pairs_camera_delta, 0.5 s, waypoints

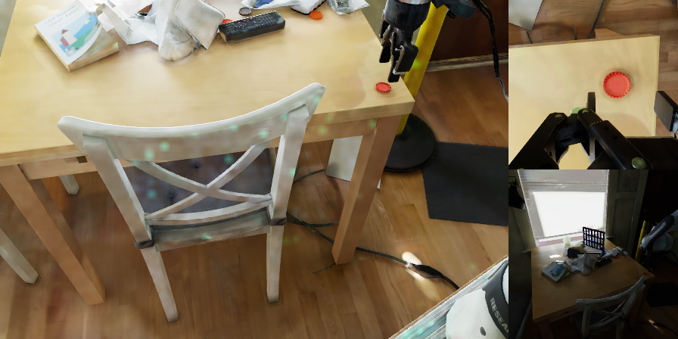R 282 -212 939, 0 63 77, 10 77 -63, 61. Camera 651, 0 -63 -77

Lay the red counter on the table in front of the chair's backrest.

position x=+3 y=+27 z=+33 rotation rx=-0.1 ry=+0.0 rz=+0.1 grip=-1
